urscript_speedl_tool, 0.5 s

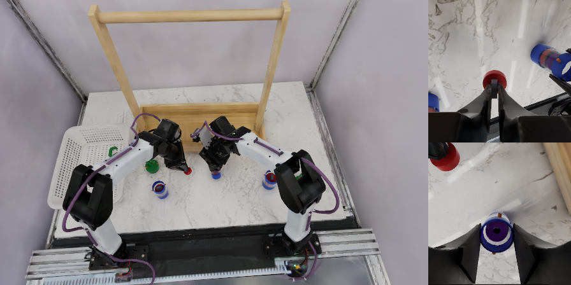R -16 889 415, -52 85 9, 43 17 88, 40. L -128 887 403, 34 92 20, 92 -37 11, 7. Camera 965, -1 87 50, 100 1 0

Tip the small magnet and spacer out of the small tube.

speedl(in_tool([-0.025, 0.016, -0.022, 0.15, -0.33, 0.15]), a=5) # right
rq_move(255) # right
speedl(in_tool([0.000, 0.000, 0.000, 0.00, 0.00, 0.00]), a=5) # left
rq_move(255) # left
